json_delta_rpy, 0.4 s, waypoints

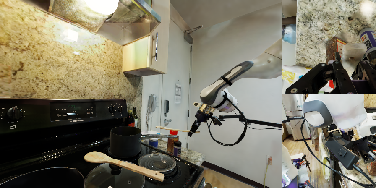R 391 -304 147, 46 -1 -89, 2 100 0, 24. Camera 348 512 380, 46 -89 2, -89 -46 5

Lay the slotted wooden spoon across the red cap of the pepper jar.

{"arm": {"position": {"x": 1.2, "y": -1.0, "z": 2.0}, "rotation": {"roll": 0.3, "pitch": -0.1, "yaw": 0.0}, "grip": 0.00}}
